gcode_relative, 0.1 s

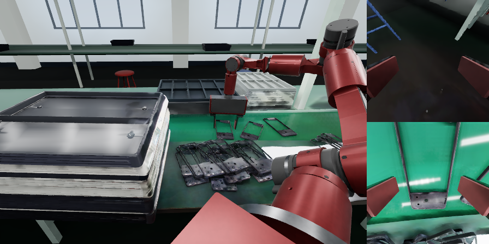R 402 -711 20, -1 0 -100, -81 -58 1, 92. L 575 406 -357, 75 -2 -66, -2 -100 1, 91. Base. Head -48 30. Camera 67 -39 457, 58 -64 -50, -74 -67 0

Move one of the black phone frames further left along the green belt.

T1 G91 G1 X1.7 Y-1.9 Z-4.0 A0.0 B0.0 C0.0 S91.7
T2 G91 G1 X0.0 Y0.0 Z0.0 A0.0 B0.0 C0.0 S91.4
